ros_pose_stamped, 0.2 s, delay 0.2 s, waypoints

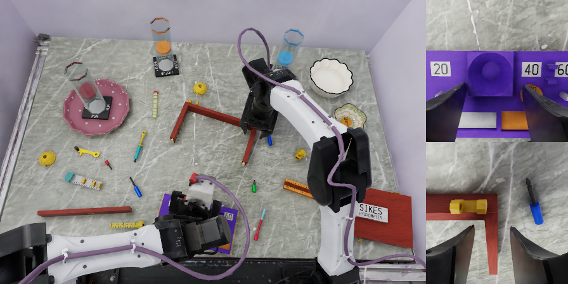R 404 -144 37, 16 -6 -99, -31 -95 1, 41. L 154 22 42, 63 -14 -76, -21 -98 1, 67. Camera 11 12 851, 40 -4 -92, 1 -100 5
right_pose: {position: {x: 0.4043, y: -0.1441, z: 0.0369}, orientation: {x: 0.984, y: -0.155, z: 0.083, w: 0.018}}
right_gripper: {position: 0.0415}
left_pose: {position: {x: 0.1536, y: 0.0215, z: 0.0419}, orientation: {x: 0.934, y: -0.096, z: 0.342, w: 0.039}}
left_gripper: {position: 0.0675}

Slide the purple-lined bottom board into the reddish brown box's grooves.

right_pose: {position: {x: 0.4040, y: -0.1435, z: 0.0376}, orientation: {x: 0.985, y: -0.151, z: 0.084, w: 0.010}}
right_gripper: {position: 0.0406}
left_pose: {position: {x: 0.1543, y: 0.0244, z: 0.0497}, orientation: {x: 0.936, y: -0.094, z: 0.337, w: 0.030}}
left_gripper: {position: 0.0671}
